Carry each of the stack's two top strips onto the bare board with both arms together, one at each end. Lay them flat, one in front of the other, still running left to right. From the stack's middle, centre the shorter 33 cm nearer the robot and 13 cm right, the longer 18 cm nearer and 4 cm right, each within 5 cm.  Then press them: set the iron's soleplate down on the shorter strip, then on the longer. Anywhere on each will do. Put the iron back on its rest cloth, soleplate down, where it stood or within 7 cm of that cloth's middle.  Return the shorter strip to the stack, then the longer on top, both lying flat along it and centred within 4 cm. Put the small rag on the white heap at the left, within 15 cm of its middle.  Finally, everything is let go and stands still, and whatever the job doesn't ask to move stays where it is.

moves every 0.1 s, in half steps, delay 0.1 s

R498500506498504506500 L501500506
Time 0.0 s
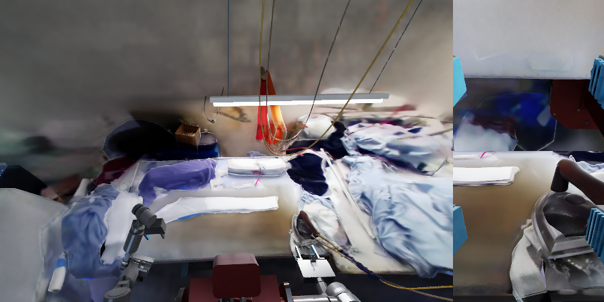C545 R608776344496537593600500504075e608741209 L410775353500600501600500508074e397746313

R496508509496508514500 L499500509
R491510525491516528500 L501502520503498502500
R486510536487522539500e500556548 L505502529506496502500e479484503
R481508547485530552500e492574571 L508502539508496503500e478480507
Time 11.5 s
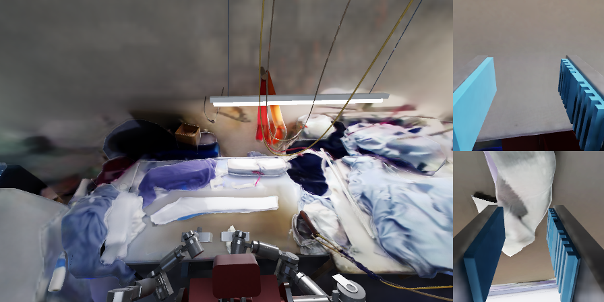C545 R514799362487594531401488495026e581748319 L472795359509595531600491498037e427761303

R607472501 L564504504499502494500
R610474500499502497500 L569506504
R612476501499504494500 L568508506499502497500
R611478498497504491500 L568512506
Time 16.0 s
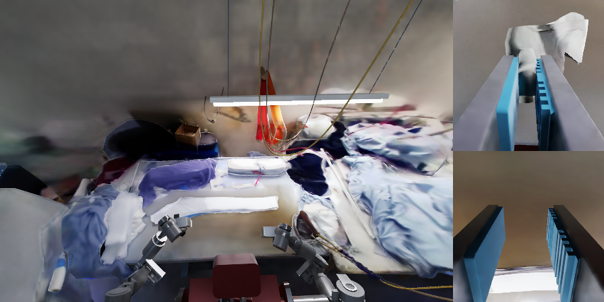C545 R569786362499596527400499500026e612753318 L437777370501594534598493516008e409752312

L362494518501492503492
L362494518501492503492
L362492518502490504492
L362492518502490504492
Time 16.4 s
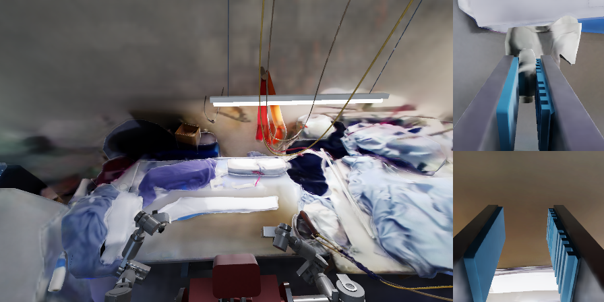C545 R569786362499596527400499500026e612753318 L407775375497593535597495522008e392749307

L362492518501492503492
L362492518501492503492
L362490518502490504492
L362490518502490504492
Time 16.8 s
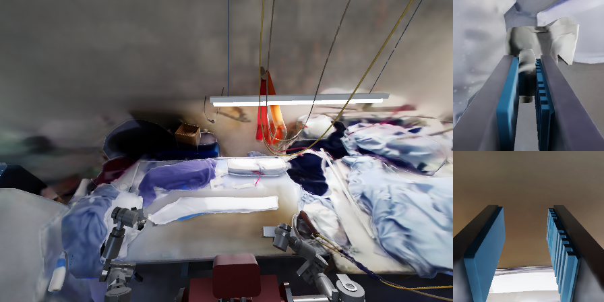C545 R569786362499596527400499500026e612753318 L376774378492593535596498528008e379742302

L372500517502492501492
L382508516502494501492
L400524514
L416538512
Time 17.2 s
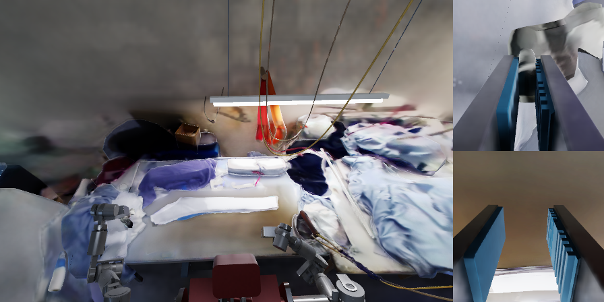C545 R569786362499596527400499500026e612753318 L349776382489593536595499532008e371735300

L438546507
L458550506
L478548505
L492542502
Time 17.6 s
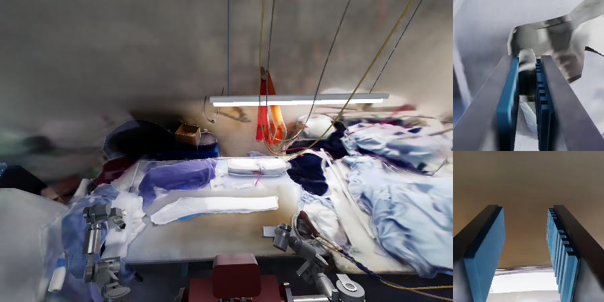C545 R569786362499596527400499500026e612753318 L337785384488592536594499533008e370733300

L498530499
L501520498
L502510501500500500538
L502502501500500500538
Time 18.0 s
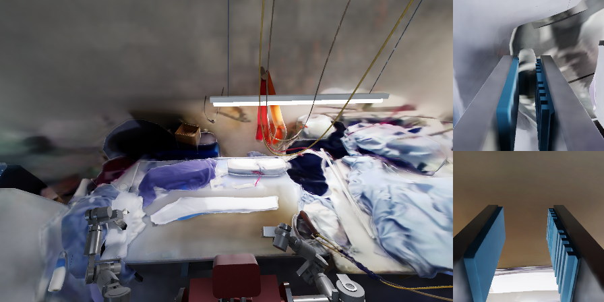C545 R569786362499596527400499500026e612753318 L336791384488592537594499533018e370734299

L500500500500500500519
hold
hold
hold
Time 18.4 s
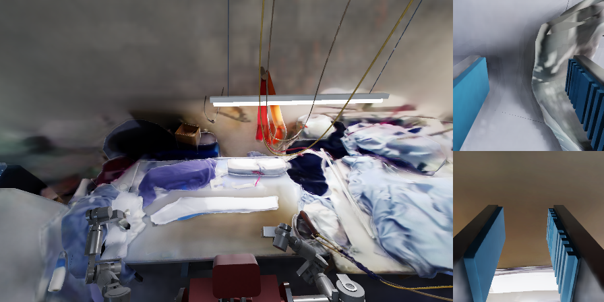C545 R569786362499596527400499500026e612753318 L336791384488592537594499533046e370735299

hold
hold
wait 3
R501500506 L500488500
R502498511501500498500 L502476501
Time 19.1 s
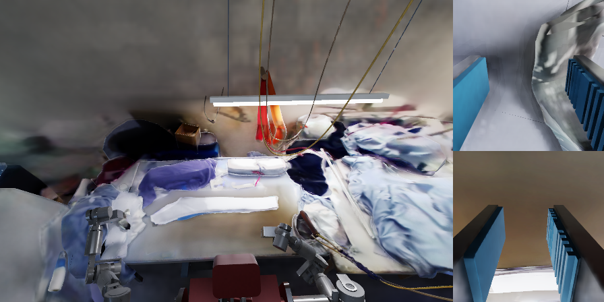C545 R569786362499596527400499500026e612753318 L336791384488592536594499533046e370734299

R505498522503500499500 L516464505500502500500
R505498532504500501500 L528456509
R509498542506500499507 L548456517500504500500
R511500550506500499507 L568456523
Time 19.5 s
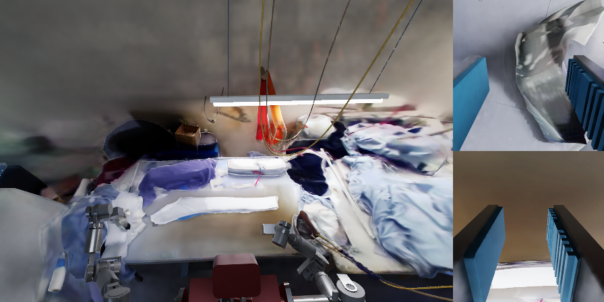C545 R570786367499596528400500499028e613752320 L341783385489593536595499532046e371733301

R511500550504500501506 L590470530500506500505
R510500547504500501500 L603484536500506500505
R509502551507500500505e498496503 L607492537500506500500
R512504555507500500500e495498504 L607496537499506502500
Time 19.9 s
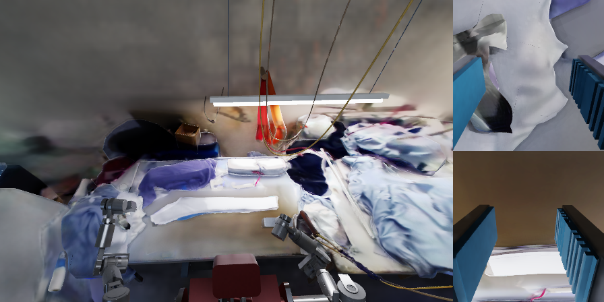C545 R572786378500595532400500499038e614749322 L361778392491593536596499528050e377734307

R511506560507500500506 L609504535499506502505
R512508563507500500505 L609510535500506500505
R514510566507500500507 L607516537500506500500
R514510566507500500506 L607516537500508500500
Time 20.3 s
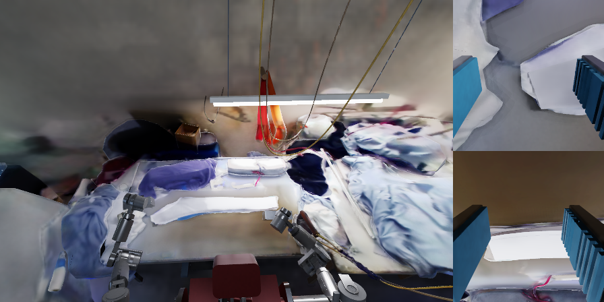C545 R574788391499593537400500498047e614748324 L385779400492593536597499524055e388736315

R514512566507500500506 L607518537500508500505
R512516565507500500505e484498506 L607522537500506500505
R512518565507500500506e481500504 L609524535500506500500
R509520563507500500505 L606524535500506500500
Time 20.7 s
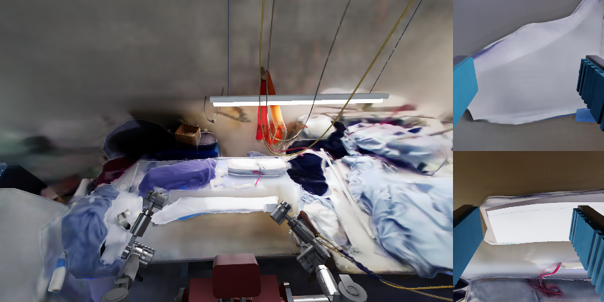C545 R578791406500591542400501498056e613745326 L408784407493593536598499520060e401736322

R510516554507500500505 L590520530500506500500
R508514546 L575516525
R506510530504500501500 L551512517500504500500
R504504519e488504500 L533506512
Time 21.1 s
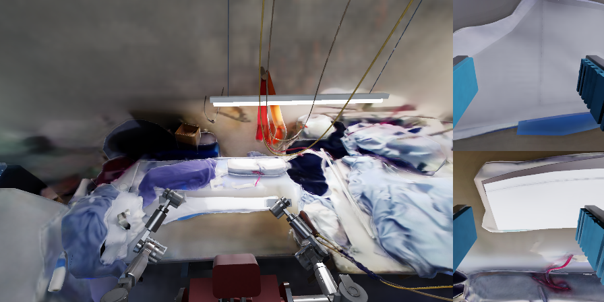C545 R580794417500588547400501498062e611743328 L427789413495593536599499516060e412734326

R502502508 L513502506
L503500502
hold
hold
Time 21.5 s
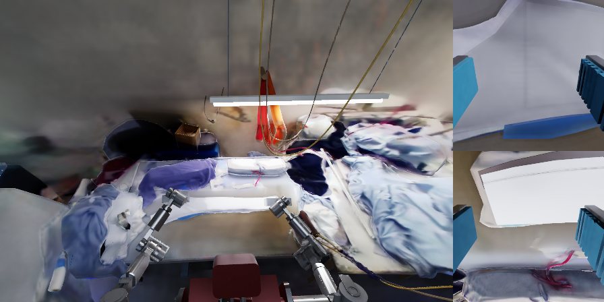C545 R580795419500588547400501498062e609744328 L429789414495593536599499515060e415733327

hold
L501508503
L499518504
L499538509502500501488
L501556513503500499488
L501562513501500498484
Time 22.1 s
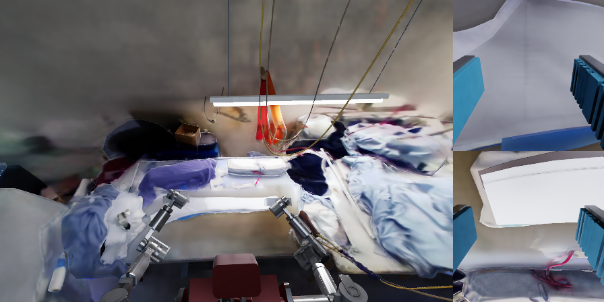C545 R580795419500588547400501498062e609744328 L429795416495593538599499515051e416734327

L500560514500500500487
L501548510500500500491
L503536507500500500494
L502524504
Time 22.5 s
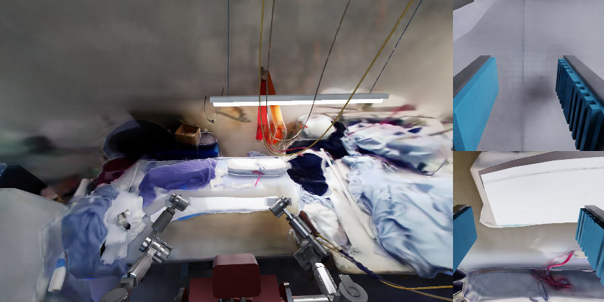C545 R580795419500588547400501498062e609744328 L429807418495593537599499516034e418734327

L502512501
L502504501500500500467
L500500500500500500467
L498500499500500500492
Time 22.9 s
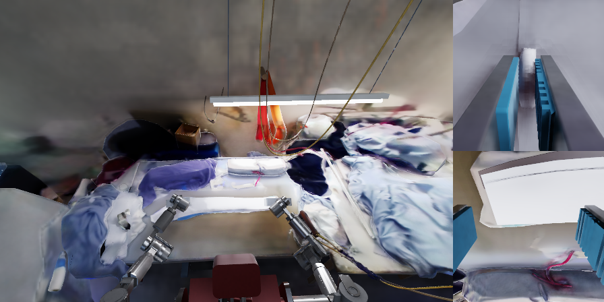C545 R580795419500588547400501498062e609744328 L429809419495592538599499516008e420733328

L500500500500500500492
L500502500500500500492
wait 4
R501510510500500500495 L494500498
R501520520500500500495 L487498498
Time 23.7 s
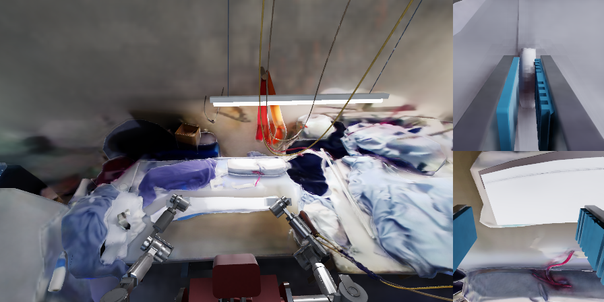C545 R581795419500588547400501498061e609743328 L429809419495592538599499516008e419733328

R501536539499500502482 L474498500
R500548555499500502483 L465496499
R498544547500500500485 L469496499
R497540534502500501489 L477498499
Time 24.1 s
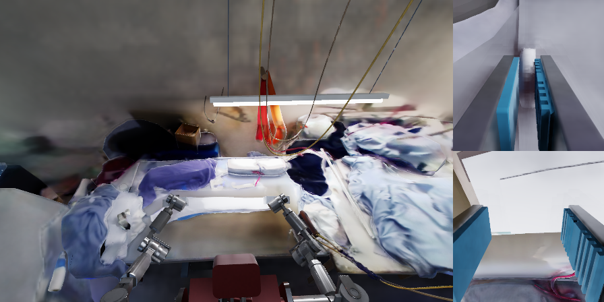C545 R581804428500588547400501498040e603739331 L424808419495592538599499516008e416734327

R497528519 L488498500
R497514505
R499506502500500500466
R500502500500500500466
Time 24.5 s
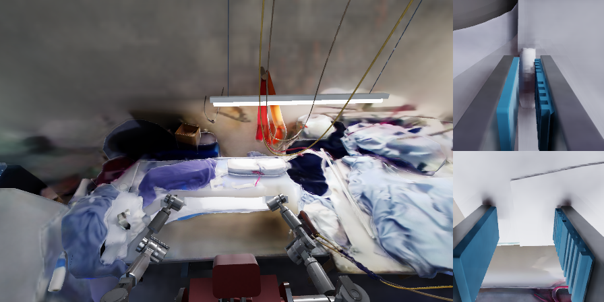C545 R581809432499588547400500498022e597737333 L421808419495592538599499516008e415734327

R500500500500500500491
R500500500500500500492
R502498501500500500492
R500500500500500500492
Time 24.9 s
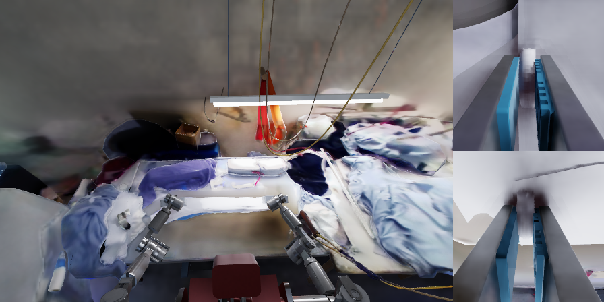C545 R581809432499588548400500498009e597736333 L421808419495592538599499516008e415734327

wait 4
R501490498 L501492498
R503478495 L501482496
R511468479 L505472474498502499492
R517462459 L511466457
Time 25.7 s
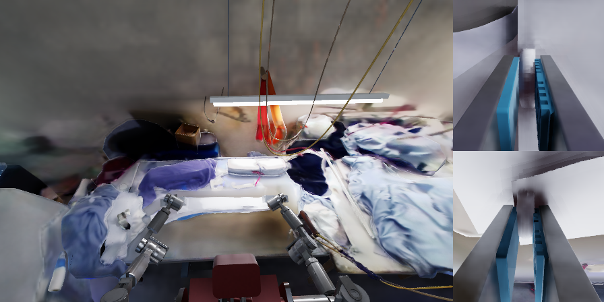C545 R580805430498588548400499497009e601738332 L422805418495592538599499515008e413736325

R530472429 L519478427496500499492
R537482407 L528486402493500500492
R544494392498498499492 L534494386493498500492
R544498385e551562418 L537498381493498500492
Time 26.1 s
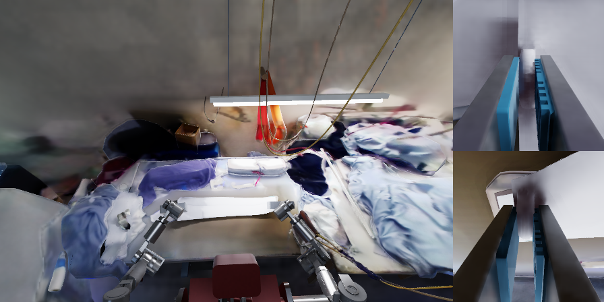C545 R586799414498588548400499496009e615748322 L428800400496594535599498515008e409746317

R545500384e540558414 L538502379493500500492
R542502384 L537502381494500498492
R542508384 L537508381494500498492
R542512384 L538512379493500500492
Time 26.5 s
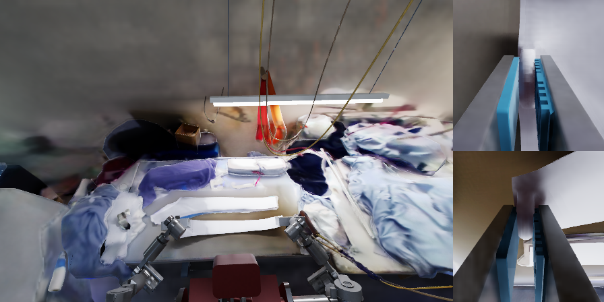C545 R595799389497588547400500496009e626759303 L436799374497595530599498516008e409758305

R541516386e531528394 L539516382491500499492
R540518388e525522385 L538520386491500499492
R533526405 L532526404
R530534421 L526534419
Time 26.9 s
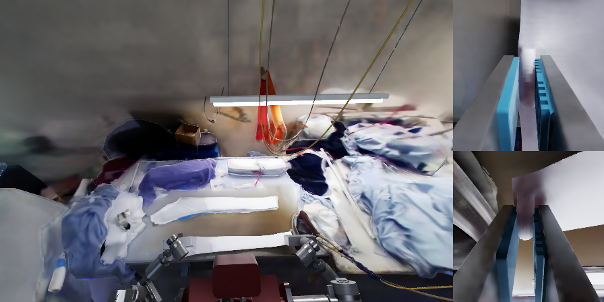C545 R603802364498588547400499496008e634764281 L444803349497597525599499516008e412766292

R518536447 L518536447
R510536470e495502449 L510536470e512516455
R505524489e488506471 L503524488e516512468
R501514496 L501516496
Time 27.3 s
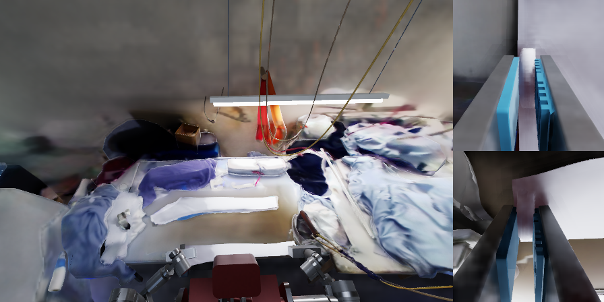C545 R607809355498588547400500496008e637764267 L447810340497597525599499517008e413770282

R500506500500498500514 L499508497498500499514
R500502500500498500509 L499502497498500499514
L500500500500500500505
hold
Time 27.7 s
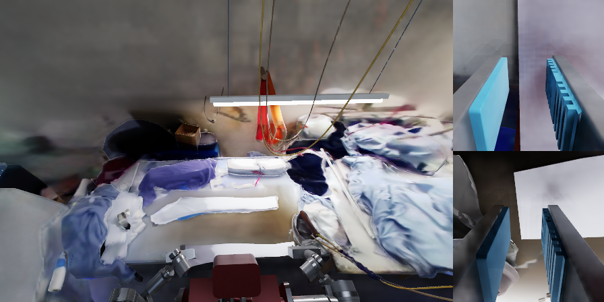C545 R607810355498588547400500496019e636764266 L447811339498597524599498517022e414771280

hold
hold
hold
hold
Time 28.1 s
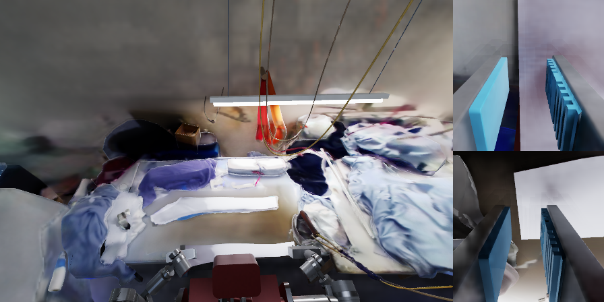C545 R607810355498588547400500496018e636764266 L447811339498597524599498517022e414771281

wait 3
R498490503 L496490502
R497480508 L494482506
R493468526 L480470520500498500500
R490462541 L464460534502494501500
R485466564500500500505 L443468551503488502500
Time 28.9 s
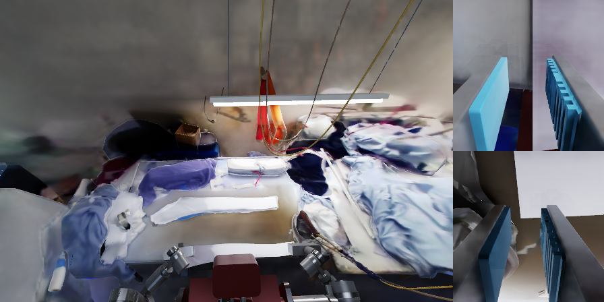C545 R606805359498588547400500496018e635765272 L443807342497597524598499518022e413770284

R479472580500498500505e458506590 L430476564503486502500
R475476589503498499507e452502588 L421480570506484502506e481484528
R473480592502500501506 L417484572506482502506e480482527
R473482592500498500507 L417488572506480502500
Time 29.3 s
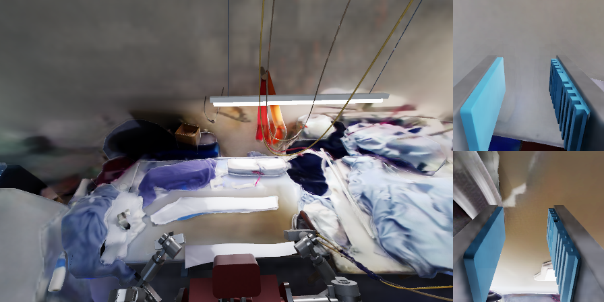C545 R602800376498588547400501496027e627765290 L428802356492596527596500529027e409766291

R475482593500498500506 L418486575506480502500
R475486593 L416490574505482503500
R475490593e455472569 L417494572505482503500
R475496593e451470564 L417498572506482502500
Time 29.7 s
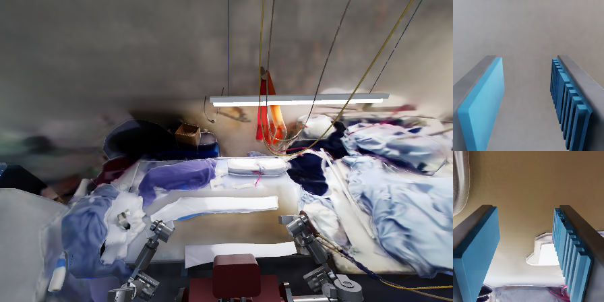C545 R597798396498589546400501495033e620759308 L410800372486595529591500542027e403760298

R473500592502498501500 L418502575506484502500
R475502586 L424504570503484502500
R478502578 L431502562503486502500
R483500556 L450500544504490501500
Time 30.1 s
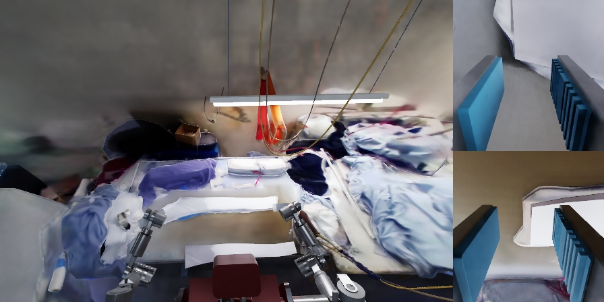C545 R592799415498588547400501494033e612752320 L392801387481594530585500553027e399754306

R490498534 L470500528504494501500
R495498516 L487500513
R498498506 L496498502
hold
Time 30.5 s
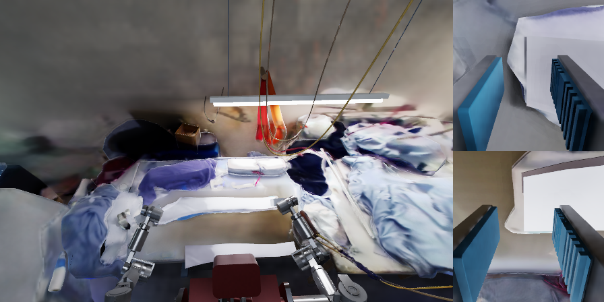C545 R591799421498588547400501494033e608747326 L387801392480593531583499556027e398750308

hold
hold
R499506509 L502506501
R500512519500498500500 L501510503
R499524535 L501520503500498500500
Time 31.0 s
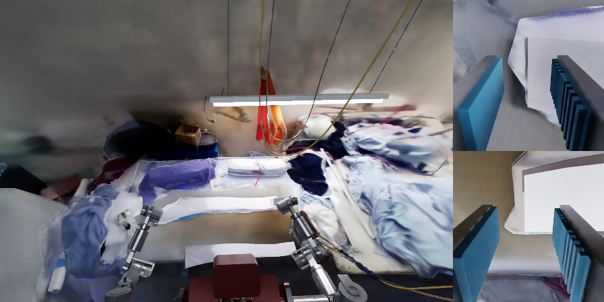C545 R591800423497588547400501493033e607746327 L386802393480593531583499556027e398750308

R499534549 L501530503
R496532543500498500494 L501530503498498499495
R496528531500498500494 L501528503500498500495
R497518515 L501520503
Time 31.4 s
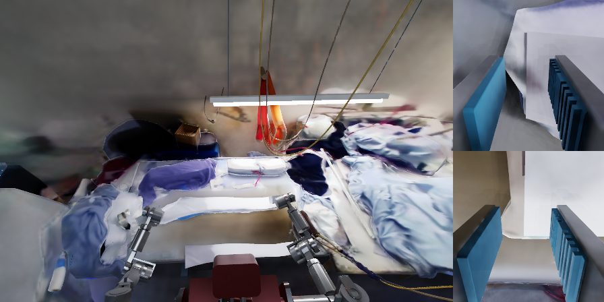C545 R591807431497589546400501492029e602740332 L386807393479593531582499557024e399751308

R497508505 L500514500
R499506502502500501472 L500506500500500500476
R500502500500500500472 L500500500500500500476
R501500498500500500492 L500500500500500500492
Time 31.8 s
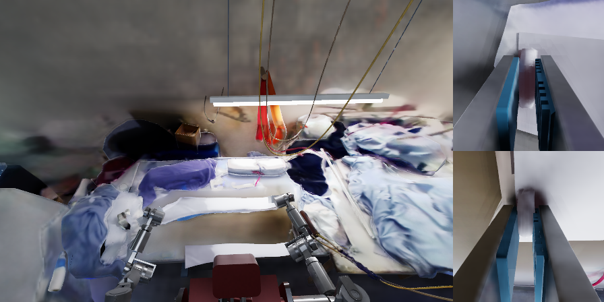C545 R590809433496588547400500491008e600737333 L387810394479593531582499557008e399752308

R500500500500500500492 L500500500500500500492
R500500500500500500492 L500500500500500500492
hold
hold
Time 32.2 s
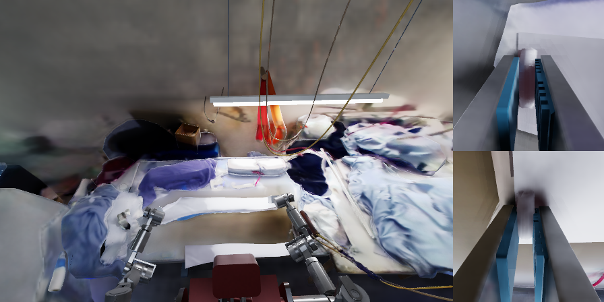C545 R589809433496588547400500491008e600738333 L387810394479593531582499557008e399752308

hold
hold
R501490498 L500488500
R502480497 L499478497
R508470477500502500492 L501468484500502500492
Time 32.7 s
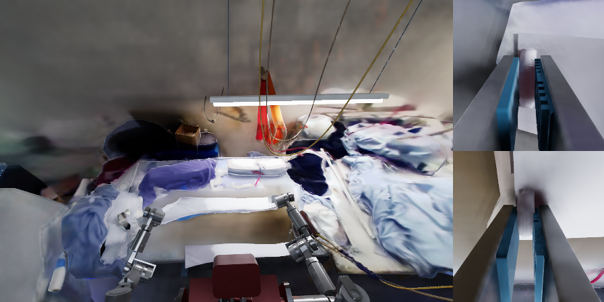C545 R589807433496588547400500491008e602739332 L387809393479593531582499557008e399752307

R511462457500504500492 L503460473
R519474424498506499492 L506470454500504500492
R523482398500506500492 L510478440500506500492
R527496382498506499492 L511492428497508501492
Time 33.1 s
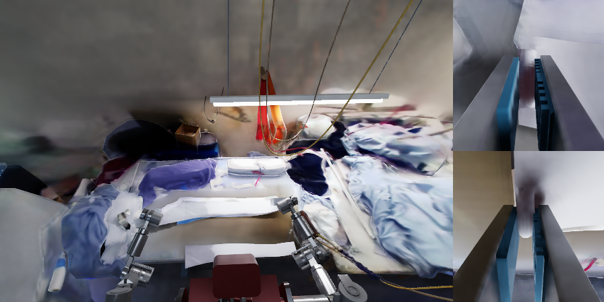C545 R591800420497588548400500494008e609748324 L388801386480593532584499555008e397754303

R527502374498508499492 L513500425498508499492
R524510375500508500492e514564402 L514510423500506500492
R524518375498508499492e504558395 L514516423500508500492
R519528393498506499492 L511528436500506500492
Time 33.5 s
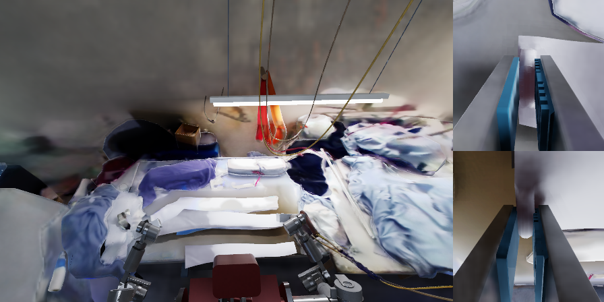C545 R597800394500588548400500500008e616762305 L392801370483593533587498550008e395761291

R516536410500504500492 L509536446499504502492
R512540441 L507538464
R506540468 L503538481
R502526487 L501526491
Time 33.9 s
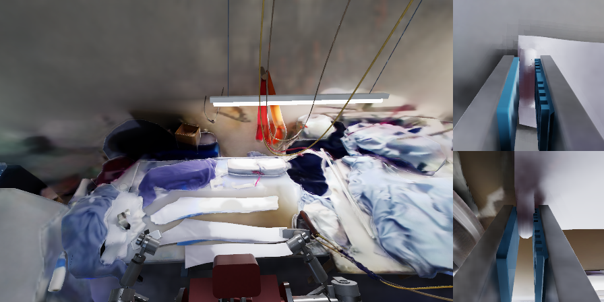C545 R599808377501588547400500502008e618768288 L393808361483593533588499547008e395765280

R501516496e490504489 L501516496
R502506501500500500514e491504496 L499506502500500500514
R500500500500500500514 L500502500500500500514
R500500500500500500505 L500500500500500500505
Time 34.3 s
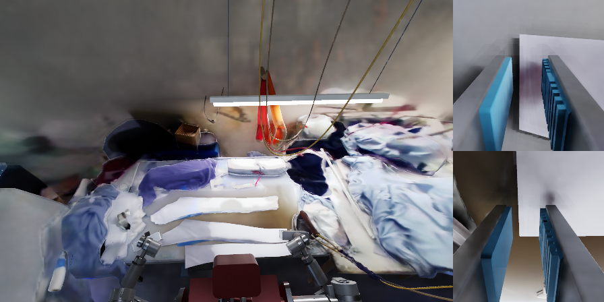C545 R599810377501588547400500503019e618769285 L393811360483593533588499547019e395766277

hold
hold
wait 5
R500486500 L503492499
R500472500 L504482498
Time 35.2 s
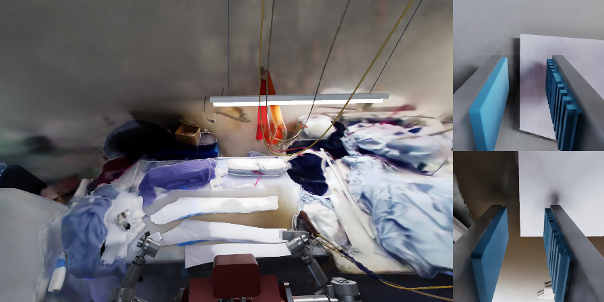C545 R600810376501588547400500503022e618769286 L393811359483593533588500547022e395766278

R504446501497498501505 L520470491498502499500
R509426501494494498505 L536464488497504498500
R518412502488488497515 L565468478495512497500
R525402502482484498514 L588472467492516497500
